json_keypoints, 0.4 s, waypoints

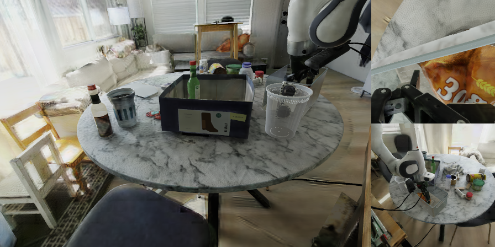R 384 -256 49, -11 -27 -96, 39 87 -29, 88. Camera 245 569 339, 59 -64 -49, -76 -65 -6
{"arm": {"points": [397.5, -224.0, 164.0, 363.1, -303.4, 64.9, 405.3, -208.9, 33.5]}}

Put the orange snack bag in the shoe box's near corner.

{"arm": {"points": [397.1, -221.8, 165.1, 362.8, -301.3, 66.0, 404.7, -206.8, 34.6]}}
